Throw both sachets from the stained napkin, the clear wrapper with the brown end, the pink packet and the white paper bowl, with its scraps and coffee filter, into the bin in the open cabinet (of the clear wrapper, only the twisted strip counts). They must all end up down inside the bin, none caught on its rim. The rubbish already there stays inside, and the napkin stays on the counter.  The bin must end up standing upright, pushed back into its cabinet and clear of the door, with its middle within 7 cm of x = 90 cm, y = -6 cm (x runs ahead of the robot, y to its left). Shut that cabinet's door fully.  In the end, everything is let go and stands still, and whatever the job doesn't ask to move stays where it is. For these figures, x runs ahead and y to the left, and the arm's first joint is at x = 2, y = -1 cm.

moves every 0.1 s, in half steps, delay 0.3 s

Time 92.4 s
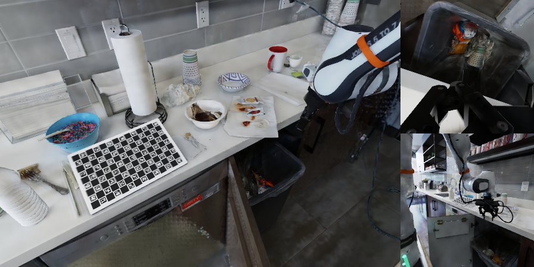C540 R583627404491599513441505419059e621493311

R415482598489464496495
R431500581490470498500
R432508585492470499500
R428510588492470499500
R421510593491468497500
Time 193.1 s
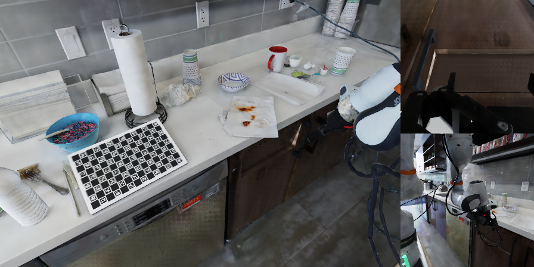C540 R596640399479591536414501449089e634496318

hold
hold
hold
hold
hold
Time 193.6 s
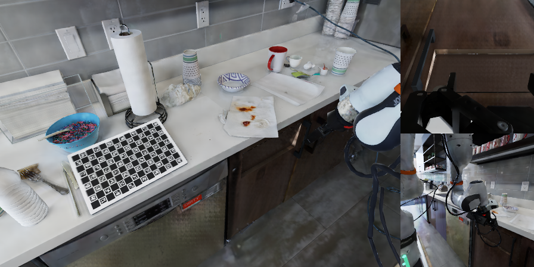C540 R596640399479591536414501449089e634496318

done
